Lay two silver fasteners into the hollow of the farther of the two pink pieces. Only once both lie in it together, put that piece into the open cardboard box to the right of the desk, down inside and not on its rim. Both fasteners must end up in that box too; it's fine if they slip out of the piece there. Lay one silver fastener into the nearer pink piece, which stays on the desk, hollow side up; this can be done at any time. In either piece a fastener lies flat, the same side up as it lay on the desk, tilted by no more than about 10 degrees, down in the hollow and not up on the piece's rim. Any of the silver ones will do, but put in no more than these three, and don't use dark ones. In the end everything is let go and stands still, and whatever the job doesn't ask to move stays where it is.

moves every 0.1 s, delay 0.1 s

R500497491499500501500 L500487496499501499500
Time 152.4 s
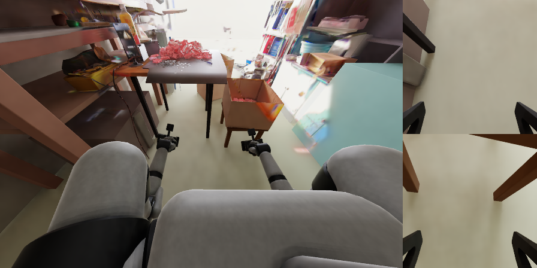C546 R588662383515569571598478501089e575606266 L443655387484564575597525499089e453604269

R504492483498501500500 L499474492498501499500
R503491477497501501500 L499466490498501499500
R505493475496501501500 L499468488497501498500
R506492476497501500500 L497471487496501498500
R506491476497501500500 L496469488497502499500
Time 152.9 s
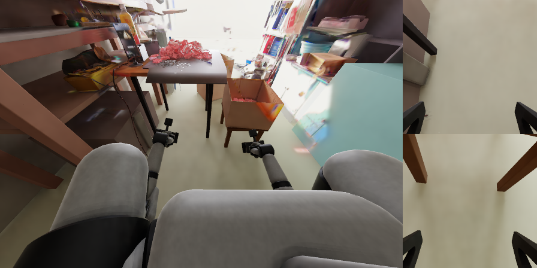C546 R586657373512572568598481502089e576607259 L444640383487568572597523496089e450604266

R505492475496501500500 L498467489497502499500
R506492476497501500500 L497468489497501498500
R505492477497501501500e499504482 L498468489497501498500
R505492476496501501500e499503482 L498465490498501499500
R504491477497500501500 L499464491498502499500
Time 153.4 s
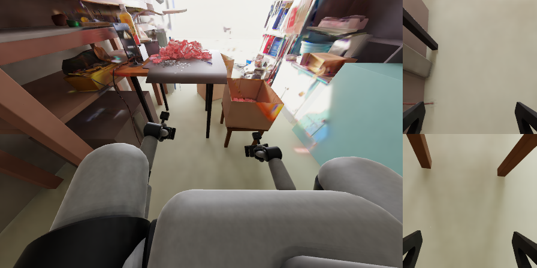C546 R586653361511577563599485502089e577609250 L444624376491572568598520492089e445602266

R502491478497500501500 L498464491498502498500
R503492476497501500500 L497463491498501498500
R503493480497500500500 L498469493498501499500
R504493479497500501500 L500469493498501499500
R504491478497501501500 L499467490498501498500
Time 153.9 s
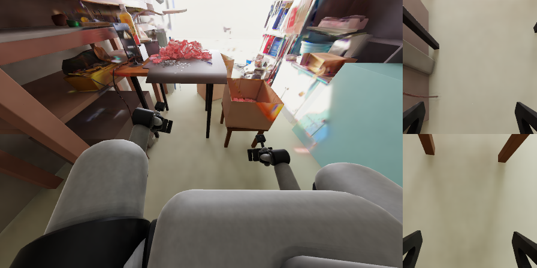C546 R586649351509580559599487502089e577609242 L446610371497577564598515487089e440597269

R502493484 L494471495
R501495486498500500500 L493474496499500501500
R503493483497500500500 L495476493497500500500
R504489480497500501500 L495468491497500500500
R503485482 L494465491499501500500
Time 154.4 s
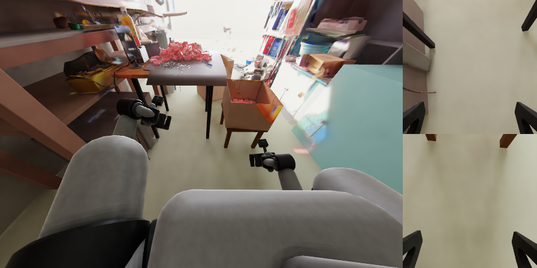C545 R590646338508583555599489502089e582603232 L449595363500577563598513485089e438586266

R503488489 L496476494498499501500
R502489488498500500500e505466490 L497478493497498500500
R503489484497500501500e506466490 L496472492499500499500
R504489489 L499479494497499500500
R505491487498501499500 L497475494497498501500
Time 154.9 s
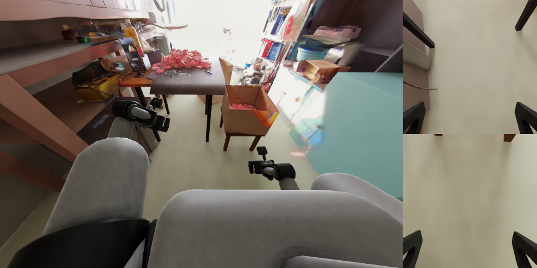C546 R585655337505584554600493502089e577602231 L445596366501579562598512483089e431585269

R504488484497501499500 L497471492497499500500
R504487480497501500500 L497469490498502498500
R505490488 L496475494498498501500
R504491487498500499500 L498476493497498501500
R504488484498500499500 L499473491498501499500
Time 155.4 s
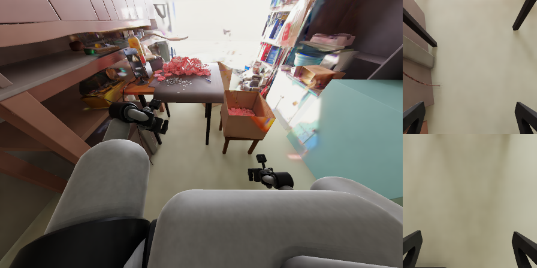C546 R588670324505586550600494500089e577607221 L446604357503581559598510481089e431589261

R502490488 L500477494497499500500
R503491487498500500500 L496475495497498501500
R501489484497499501500 L496472492498500499500
R501490489 L498479493498499500500
R503491487498500500500 L496476494498498501500
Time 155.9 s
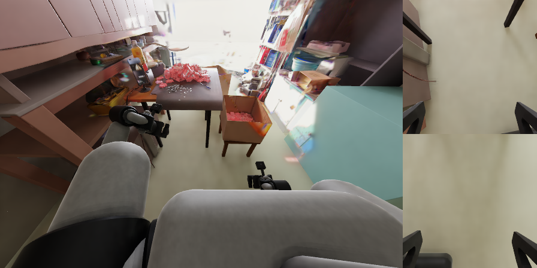C546 R588676320504588548600495501089e577604220 L447604355505582556598508480089e431587260

R501489483497500500500 L498471492497499500500
R500486482 L499467491498502499500
R501491488 L496476494498498501500
R501492486498499501500e505467499 L497476494497498501500
R501488484497500501500e506467498 L498471492497499500500
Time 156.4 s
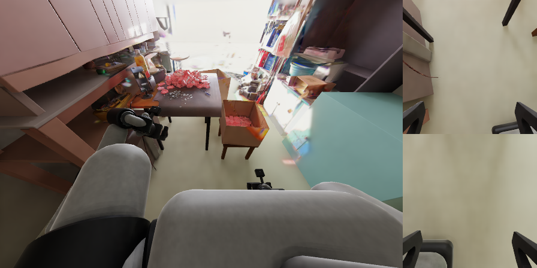C547 R587688309503589545600497499089e575605215 L447608350508584554597506478089e429588256

R503484484497500500500 L498467491498502499500
R502490488 L497476494498498501500
R502492486498500500500 L497476493497498501500
R502488485498500501500 L498471491497499499500
R504484484 L499467491498502498500
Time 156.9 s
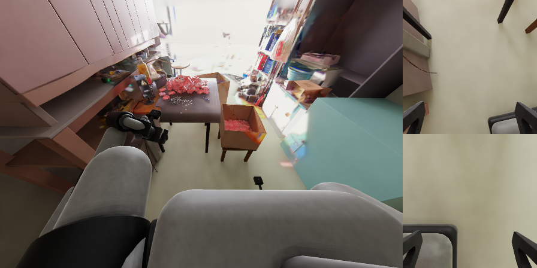C546 R588696303500591541600499501089e579603215 L448608343510586550597502477089e431587250

R503489489 L497476495498498501500
R502495492 L499488497498498502500
R500492494498499500500 L499485496498498501500
R500487497499499501500e505478504 L499480494498500499500
R503487496e505476504 L497478495
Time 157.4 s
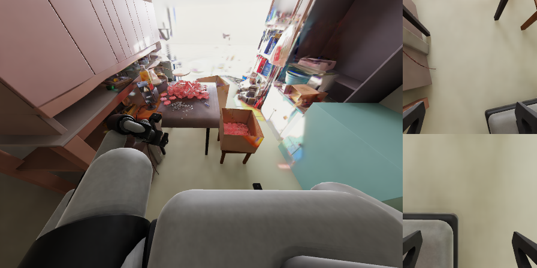C547 R582709297500592539600500500089e573607216 L444615343511587548597501476089e425591251

R503491496 L496485497
R504493496 L498488497
R504494496499500499500 L499489497499500500500
R504495496e503486505 L498490497e499485498
R503495495 L497488497
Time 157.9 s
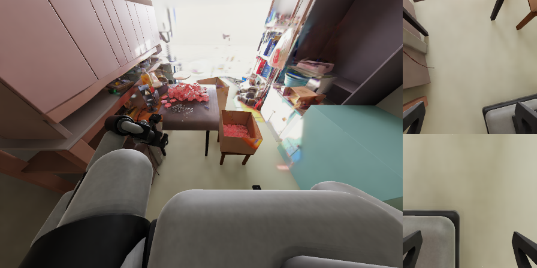C546 R584710296499593537600501499089e575604219 L446612345512587547597500475089e426588253

R502493500 L497490497
R506493498500500499500 L497490497499499500500
R505494498 L498491498
R505495498 L498493498
R504496501 L497496499
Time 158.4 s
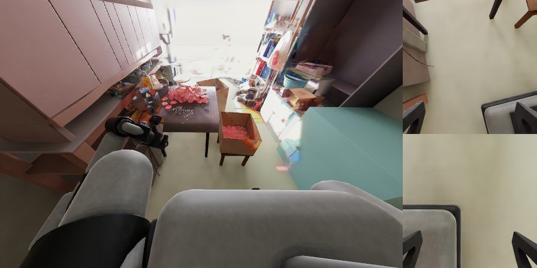C547 R582715290499593537600501499089e573606215 L444615340513588546597499474089e424590249

R504497503 L497498499
R504498503 L497498500
R504498502 L497498500
R503498502 L497498500
R502499501 L498498500
R501499501
hold
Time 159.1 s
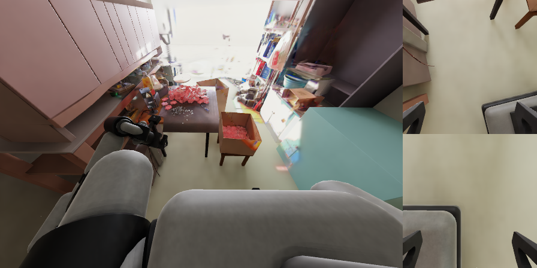C547 R582715291499593537600501499089e573606216 L444615340512588546597500474089e423590250

hold
B505500498
B510500495
B515500493
B518500492
B519500491
B519500491
B519499491
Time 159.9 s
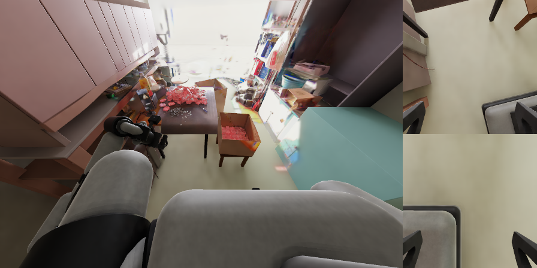C546 R582718295500593537600501498089e572610220 L443618345512588546597500474089e423593254

B519499492
B520499492
B520499491
B520499491
B519499491
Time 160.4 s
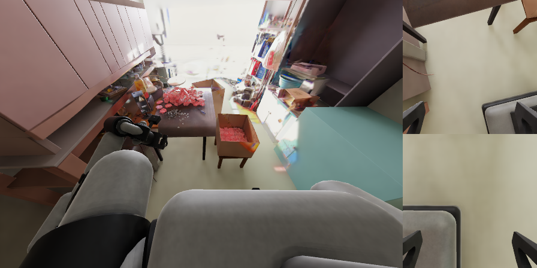C546 R585714295500593537600501498089e575605219 L446614345513588546597500474089e426589253

B519499491
B519499492
B519499492
B519498491
B519498491
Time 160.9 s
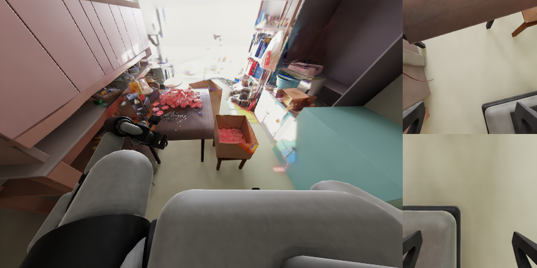C546 R585714295500593537600501498089e575605220 L447614346513588546596500473089e426588255

B519498491
B520499491
B520499491
B520499491
B519499492
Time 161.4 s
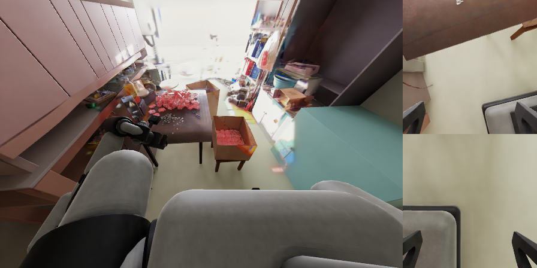C546 R584713296499593537600501499089e575604221 L446613345512588546597500475089e426587254

B519499492
B519499491
B519498491
B519498491
B519498491
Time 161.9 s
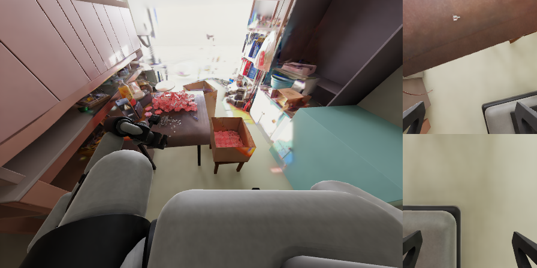C546 R584717294499593537600501499089e574609218 L445617342512588546597500475089e425592251

B520499491
B520499492
B520499492
B520499491
B519499491
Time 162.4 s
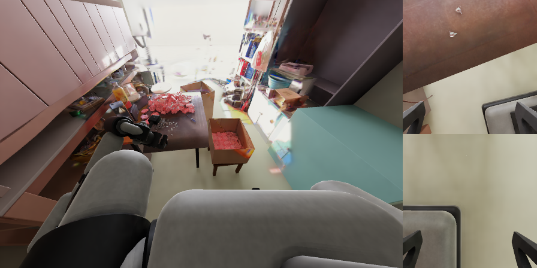C547 R585721292499593537600501499089e575612217 L446621342512588546597500475089e426596250

B519499491
B519499491
B519498491
B519498492
B519498491
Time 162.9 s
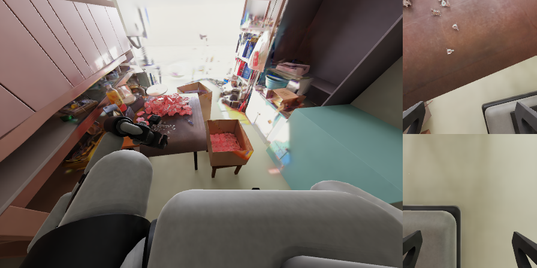C546 R584716299500593537600501498089e573607224 L446616350513588546596500473089e424591259

B520499491
B520499491
B520499491
B520499492
B519499492
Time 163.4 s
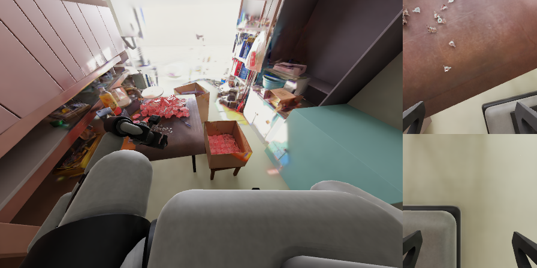C546 R585715296499593537600501499089e576607221 L446615345512588546597500475089e426590253

B519499492
B519499491
B519499491
B520499491
B520498491
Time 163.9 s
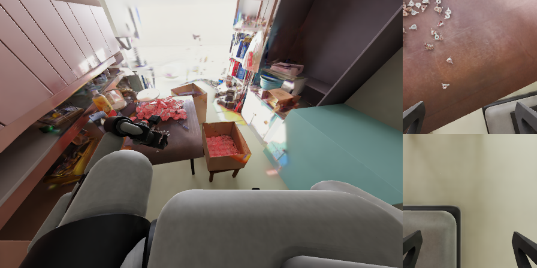C545 R586711299499593537600501500089e577603223 L447611347512588546597500475089e427586255

B520498491
B519498491
B519499492
B519499492
B519499491
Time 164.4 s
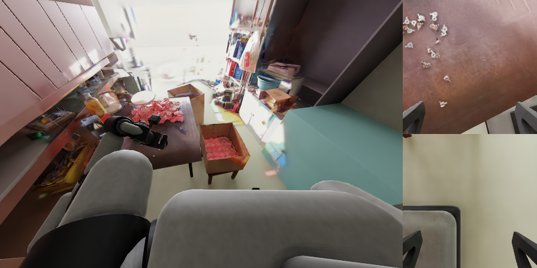C546 R586714295499593537600501499089e577606220 L448614344512588546597500475089e428589253

B520499491
B520499491
B520499491
B519499492
B519499491
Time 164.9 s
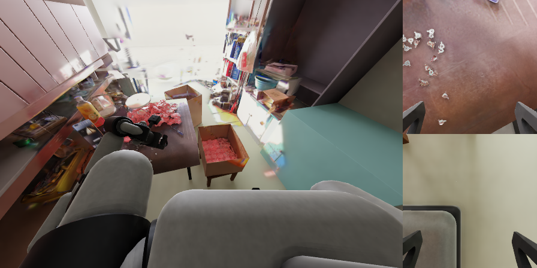C545 R584712293499593537600501499089e574604218 L445612342512588546597500474089e425587251

B519499491
B519499491
B520499492
B520499492
B520499491
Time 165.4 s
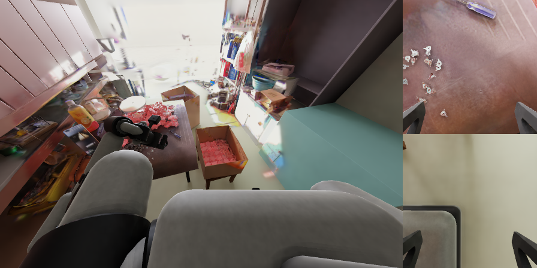C546 R585712296499593537600501499089e576604221 L447612346512588546597500474089e426587254

B520499491
B519498491
B519498491
B519499491
B519499491
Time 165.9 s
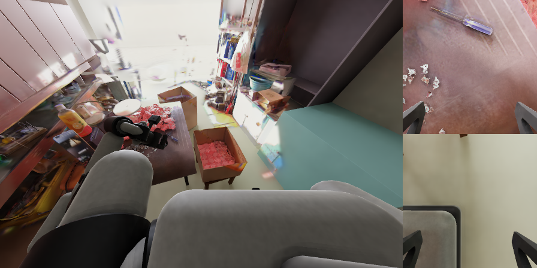C546 R586720292499593537600501499089e577611217 L447620341512588546597500475089e427595250

B520499492
B520499492
B520499491
B520499491
B519499491
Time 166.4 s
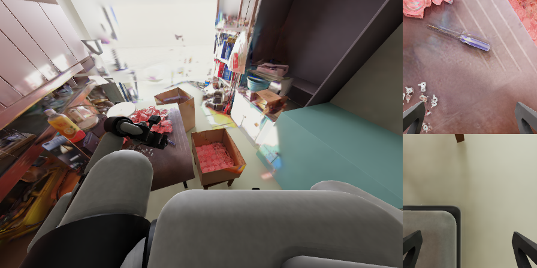C546 R585713297499593537600501499089e576605222 L447613346512588546597500475089e427588255

B519499491
B519499491
B519499492
B520499492
B520499491
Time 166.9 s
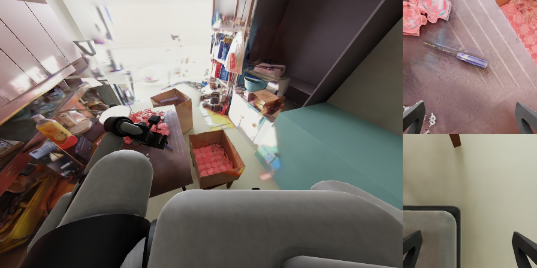C547 R586714292499593537600501499089e577606217 L448614341512588546597500475089e428589249

B520499491
B520499491
B519499491
B519499492
B519499492
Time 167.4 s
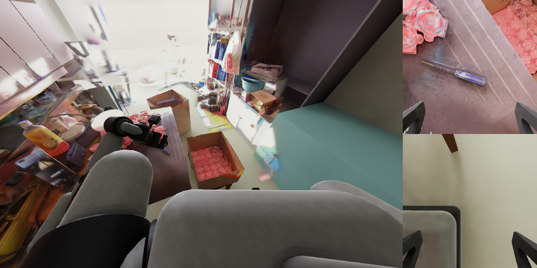C546 R584714299499593537600501499089e575605224 L446614349512588546597500474089e425588257

B520499491
B520499491
B515499494
B510499497
B505499499
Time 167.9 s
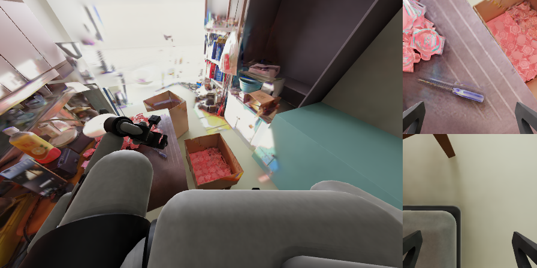C545 R585713298499593537600501499089e576604223 L446613347512588546597500475089e426587255

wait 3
L502499501500501500500e499498501
L507499503500503500500e495494503
L515499506501506499500e490488505
L522498508501508499500e486481508
L526499507500510499500e482474510
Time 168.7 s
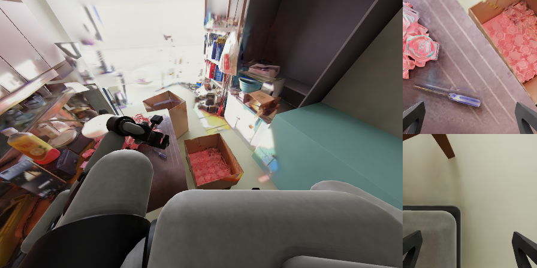C545 R584714296499593537600501499089e575605221 L450614347516588546595500468089e422583256

L528502504499511499500e480468511
L525506500498511499500e479462511
L523509493496510498500e479456510
L516512487494508498500e480450509
L507515481493505499500e482445507
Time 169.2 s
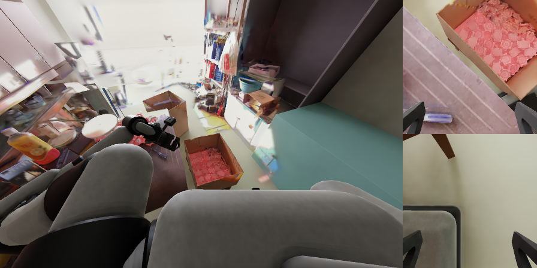C545 R584714296499593537600501499089e575605221 L464618345526589538588494452089e413565260

L495516476492502500500e485441504
L483516472492498501500e489439500
L471513470492494501500e493437497
L461509468493491502500e498436493
L452504468494487503500e503437490
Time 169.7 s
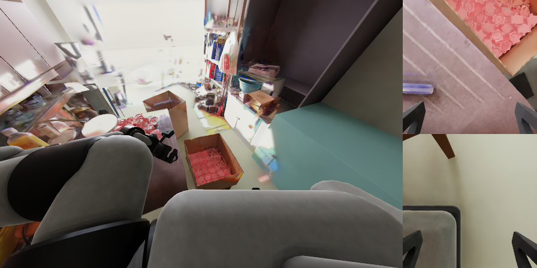C545 R584714296499593537600501499089e575605221 L456627330525593526590488459089e408537260

L446498468496484504500e507440486
L444491470499483505500e511443484
L443486471501483505500e514447483
L446484469501483505500e516453482
L452484470502483504500e517461482
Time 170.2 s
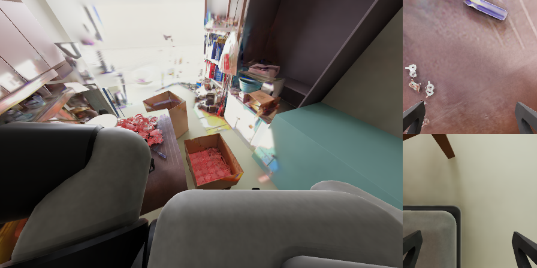C545 R584714296499593537600501499089e575605221 L429625313510596528599494488089e413511253

L457481478504485505500e516468484
L465483480503487504500e515474486
L475486485503490503500e511481490
L485491492502494501500e507489493
L495496496e503495497
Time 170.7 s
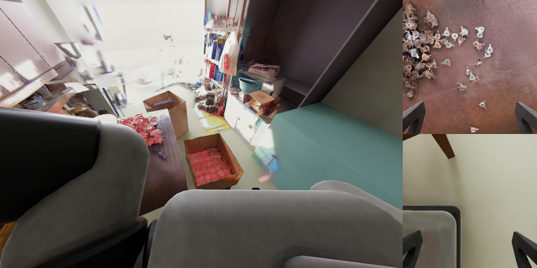C545 R584714296499593537600501499089e575605221 L413618304496594533600501508089e418499247

hold
L502499499
hold
hold
hold
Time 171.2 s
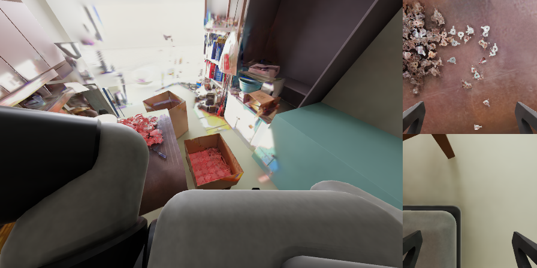C545 R584714296499593537600501499089e575605221 L412618304497594533600501508089e419498247

hold
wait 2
L499502502500505500495
L497505505499509501495
L493509507497514502487
L494512508497518501490
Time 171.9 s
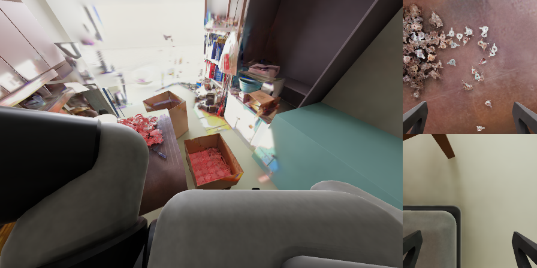C545 R584714296499593537600501499089e575605221 L411619306500594533600501498079e418500248

L494514507496519501485
L494514506496519501490
L495513508496519501485
L494514507496519501490
L494513507496519501485
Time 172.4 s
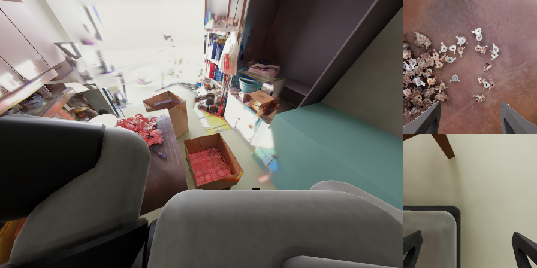C545 R584714296499593537600501499089e575605221 L408625311509596527594501465053e415505252

L494513505496518501490
L495512504497517501486
L496511504497516501492
L497512505498511501494
L497513506499506501500
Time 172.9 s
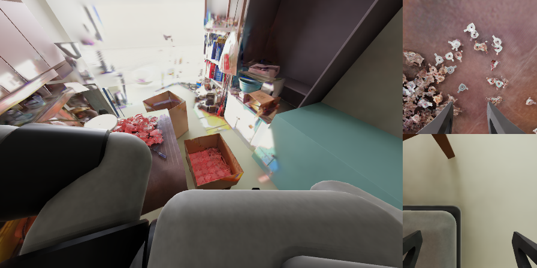C545 R584714296499593537600501499089e575605221 L405630313513597519581500441033e413510255

L498512502499503500500
L499510501
L499508501
L500508502
L499508502
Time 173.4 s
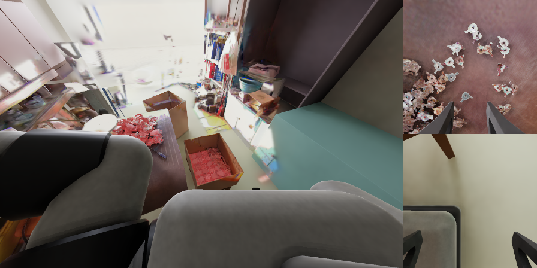C545 R584714296499593537600501499089e575605221 L405635313515597517580499440032e411515257

L498508502
L498507502
L499504501
L499501502
L498500502
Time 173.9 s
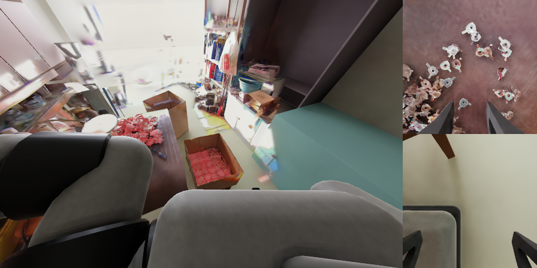C545 R584714296499593537600501499089e575605221 L405637313515597517580498440032e410517257

L498500502
L498500502
L498500502
hold
hold
hold
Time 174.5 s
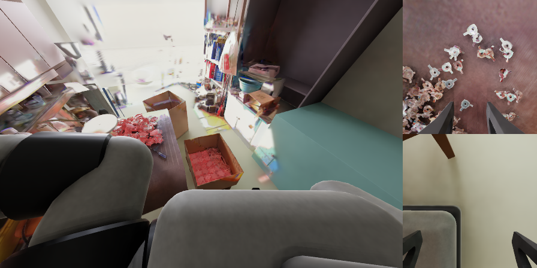C545 R584714296499593537600501499089e575605221 L405637314514597518579499439032e410518257

hold
L498501501500500500492
L496503501500500500492
L498504501
L501504500
L502504500
L501504499
